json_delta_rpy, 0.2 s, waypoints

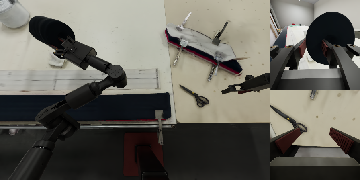R 443 -436 134, 0 2 -100, 1 -100 -2, 86. L 651 494 297, 50 85 -14, 86 -50 3, 40. Camera 281 125 742, 29 -2 -96, -1 -100 2

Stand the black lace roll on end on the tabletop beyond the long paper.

{"right": {"position": {"x": 0.2, "y": 0.1, "z": 0.1}, "rotation": {"roll": 0.1, "pitch": 0.0, "yaw": 0.1}}, "left": {"position": {"x": 4.5, "y": -58.8, "z": -24.5}, "rotation": {"roll": -15.0, "pitch": 2.1, "yaw": 1.7}, "grip": 0.00}}
